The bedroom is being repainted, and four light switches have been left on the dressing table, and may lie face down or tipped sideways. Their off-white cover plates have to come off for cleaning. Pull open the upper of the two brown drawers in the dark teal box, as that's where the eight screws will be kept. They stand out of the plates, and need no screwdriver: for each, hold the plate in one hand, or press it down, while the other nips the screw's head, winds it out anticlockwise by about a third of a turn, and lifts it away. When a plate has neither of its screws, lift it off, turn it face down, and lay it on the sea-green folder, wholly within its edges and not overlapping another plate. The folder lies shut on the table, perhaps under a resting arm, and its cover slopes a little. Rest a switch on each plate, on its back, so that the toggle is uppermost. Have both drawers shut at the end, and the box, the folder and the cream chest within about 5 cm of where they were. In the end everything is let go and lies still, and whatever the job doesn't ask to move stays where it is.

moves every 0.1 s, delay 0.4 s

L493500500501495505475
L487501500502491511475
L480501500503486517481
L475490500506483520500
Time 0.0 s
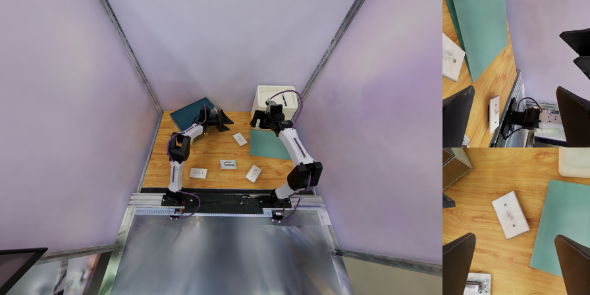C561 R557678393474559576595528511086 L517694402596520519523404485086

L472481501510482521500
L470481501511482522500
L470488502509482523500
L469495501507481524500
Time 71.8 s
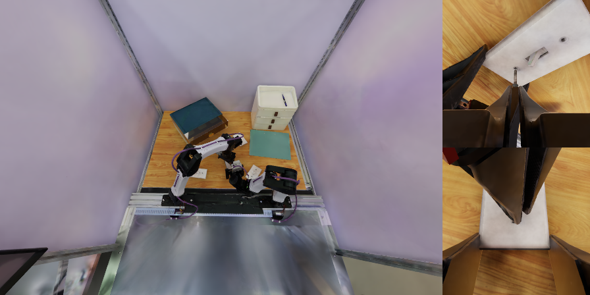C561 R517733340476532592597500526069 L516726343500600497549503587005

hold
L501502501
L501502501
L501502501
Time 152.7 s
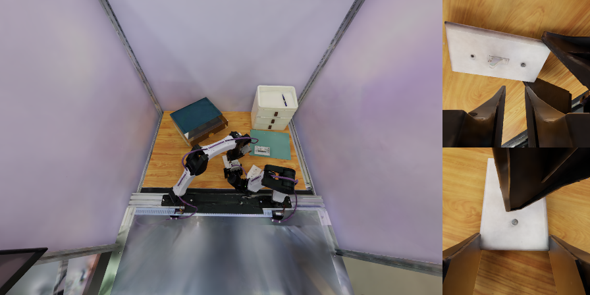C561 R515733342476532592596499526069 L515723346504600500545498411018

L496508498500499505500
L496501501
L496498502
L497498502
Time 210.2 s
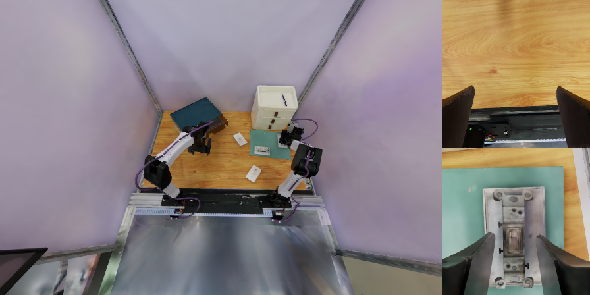C561 R619728397511563577599501485045 L466706353503597524600500490085

R500466501
R500457502
R495462495501501500540
R489470489500502500540
R479481477498504501528
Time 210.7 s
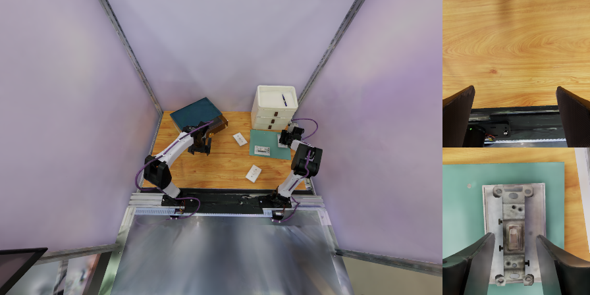C561 R619727396511565575599502485045 L466706353503597524600500490085

R472488468495507502500
R472495469494507502500
R471497467494508502500
R473498465494510502500
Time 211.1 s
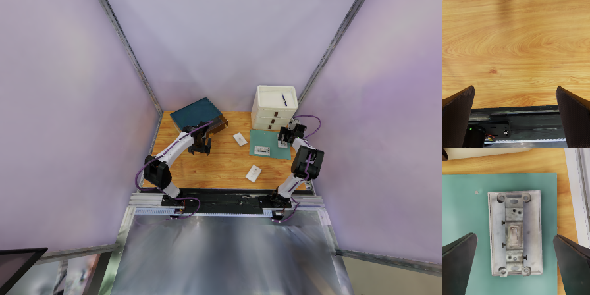C561 R619719395511563577599501485085 L466706353503597524600500490085

R470501459492511503500
R467498458492512502500
R468497458493512502500
R470501455492513502500
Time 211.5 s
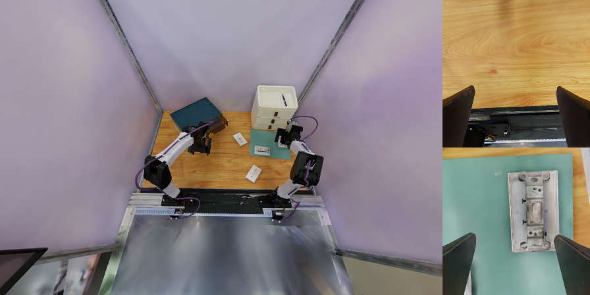C561 R611718389512566575598502482085 L466706353503597524600500490085

R472503453491514502500
R473504453491514502500
R473504453491514502500
R474505452490515501500
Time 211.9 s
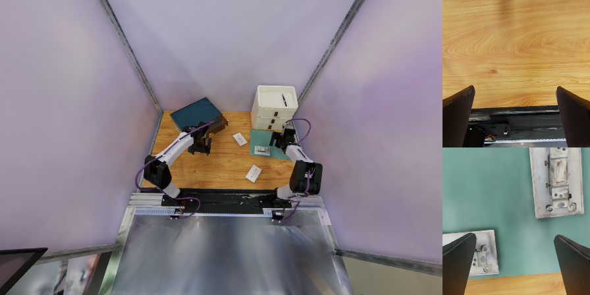C561 R600718379514569571597504477085 L466706353503597524600500490085

R475505452490515501500
R476505451490515500500
R477506449490515500500
R479506449490516499500
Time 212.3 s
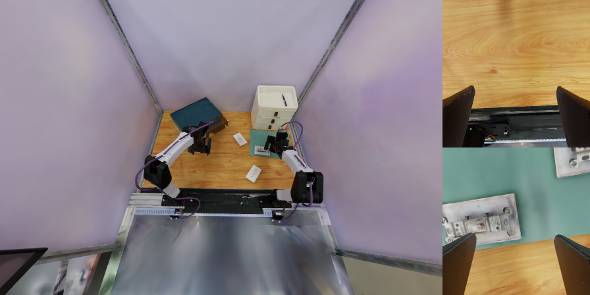C561 R587717368516574565595506470085 L466706353503597524600500490085

R480506449490516499500
R482506449490517498500
R483504450491517497500
R484501452492516497500
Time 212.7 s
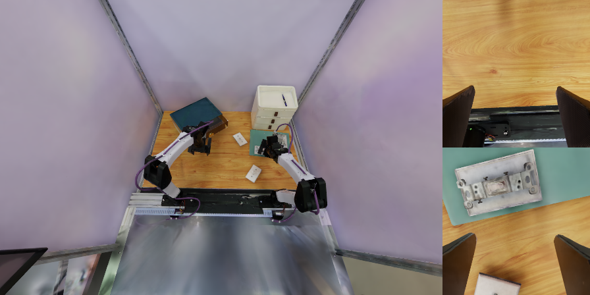C561 R576717358517579559593507464085 L466706353503597524600500490085

R487497457494516497500
R490495464496516497500
R494494471497515496500
R498495475497513495500
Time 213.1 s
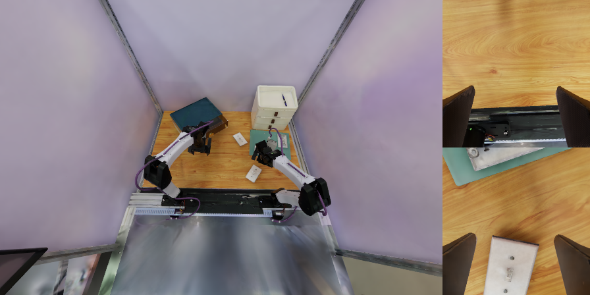C561 R565721345520585549590505456085 L466706353503597524600500490085

R501496479497511494500
R506495485499509493500
R507497488500507493500
R509498491500506493500
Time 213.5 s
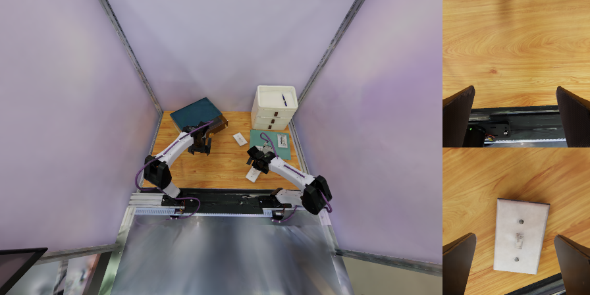C561 R558721337521587544586505449085 L466706353503597524600500490085

R508500491500505493500
R508501491500504493500
R508502491500504493500
R509503490500503492500
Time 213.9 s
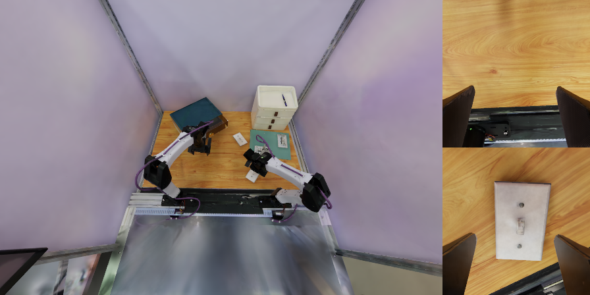C561 R555721333523589540583505444085 L466706353503597524600500490085

R511502491499503492500
R513501492499502492500
R515500493500502491500
R515500493500502491500
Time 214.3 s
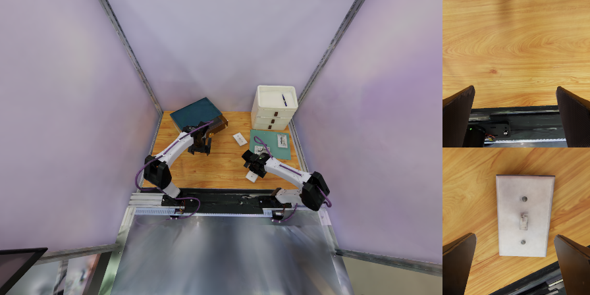C561 R553722332522589540581505442085 L466706353503597524600500490085

R515500493500502491500
R516500493499502491500
R515500494499501492500
R513500495499501493500
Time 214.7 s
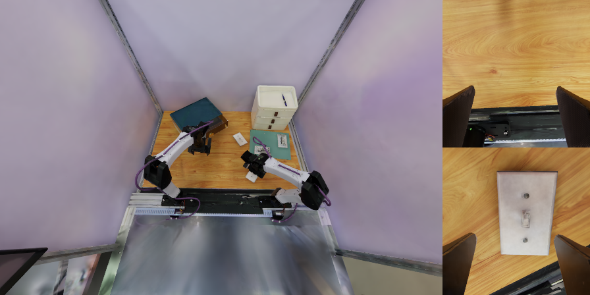C561 R553723331522589540581506442085 L466706353503597524600500490085

R509500497499500496500
R505500498
R502500499
hold
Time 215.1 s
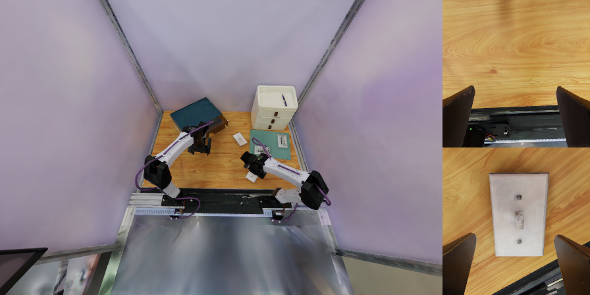C561 R555723330527588539580502441085 L466706353503597524600500490085

hold
hold
R499506502
R499511503
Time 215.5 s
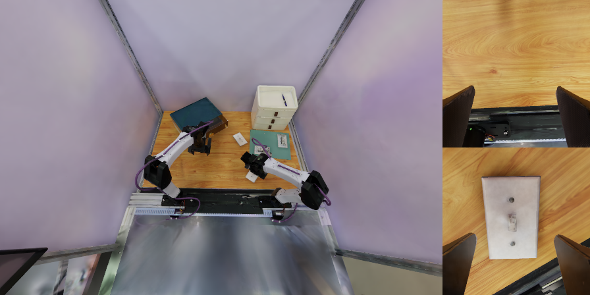C561 R557723330530587539580499440085 L466706353503597524600500490085

R499517504
R496519508
R495514509
R494507509502500503500
R493502507503499503500
R494501506502499502500
R495506505
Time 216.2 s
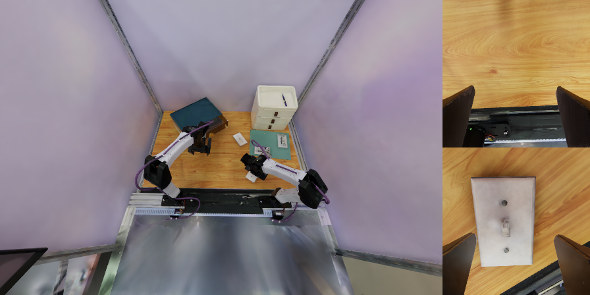C561 R558728329532587537580496441085 L466706353503597524600500490085

R496511505
R496511504
R497511503
R496509504
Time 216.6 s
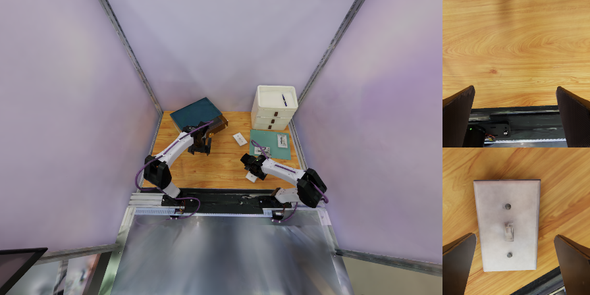C561 R557728330531587538581498441085 L466706353503597524600500490085

R496510504
R496510504
R496510504
R496510504
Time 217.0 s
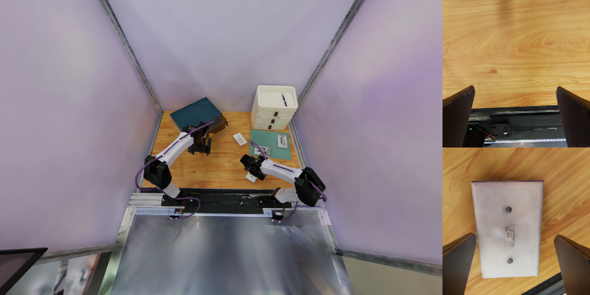C561 R557732330531587538581497441085 L466706353503597524600500490085

R496507504
R496504504
R496501504
R497501503
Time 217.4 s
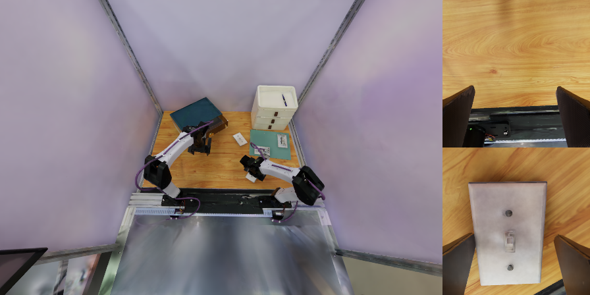C561 R557735330531587538581497441085 L466706353503597524600500490085

R498501502
R498501502
hold
hold
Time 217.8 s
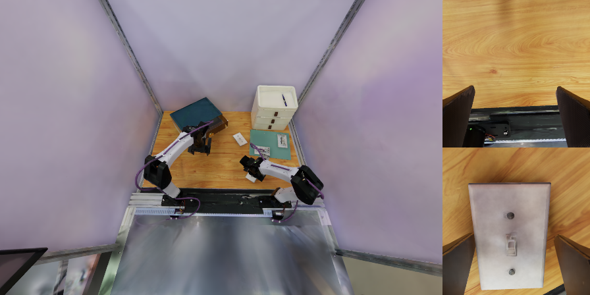C561 R557736330530587538581498441085 L466706353503597524600500490085

hold
hold
hold
R500500500500501501471
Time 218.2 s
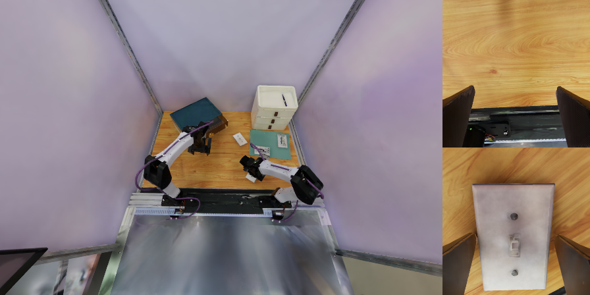C561 R556736331530587539581499441085 L466706353503597524600500490085

R500500499500500501471
R500500499500500500479
R500499499500500500487
R500499500500500501487
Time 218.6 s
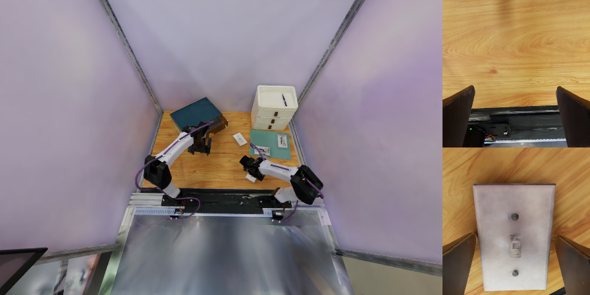C561 R556736331530587539581499441081 L466706353503597524600500490085

R501499500500501500487
R500495500
R500490499
R500481499
R499471500
R498467502
R497466503
R499476502
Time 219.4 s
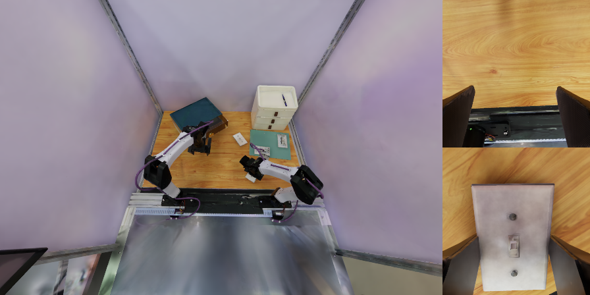C561 R556736331530587539581498441069 L466706353503597524600500490085

R500484500
R500489500
R498489502
R497489503
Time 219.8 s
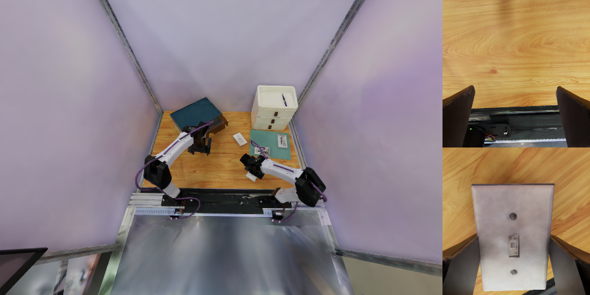C561 R556729331530587539581499441069 L466706353503597524600500490085

R496489504
R496490504502500502490
R498494503
R499497501
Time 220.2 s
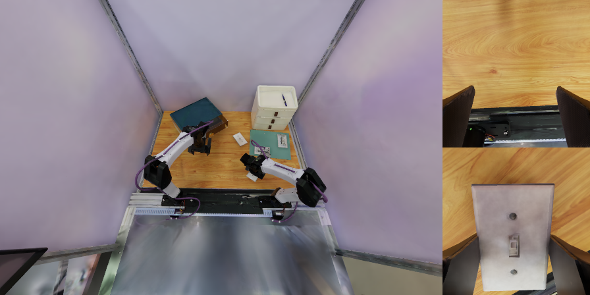C561 R557729330531587538581497441069 L466706353503597524600500490085

hold
hold
hold
hold
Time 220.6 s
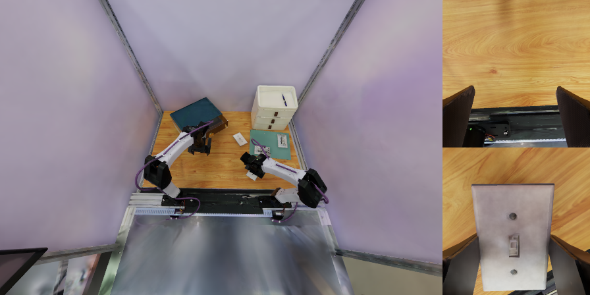C561 R556726331529587539581499441069 L466706353503597524600500490085

hold
R492500504500496501490
R486500507500492500490
R473500514500485500490
